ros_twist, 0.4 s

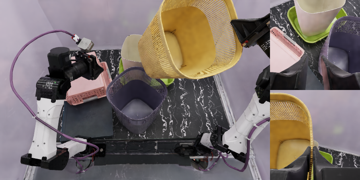R 244 -276 631, 90 40 18, 43 -89 -15, 4. L 271 190 389, 75 -53 -40, -53 -84 12, 26. Camera -181 25 951, 51 1 -86, -1 -100 -2

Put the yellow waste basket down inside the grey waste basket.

right_twist: {linear: {x: -0.046, y: 0.151, z: -0.004}, angular: {x: -0.10, y: -0.08, z: 0.65}}
right_gripper: {position: 0.000}
left_twist: {linear: {x: -0.059, y: 0.191, z: 0.114}, angular: {x: 0.13, y: -0.24, z: 0.15}}
left_gripper: {position: 0.026}
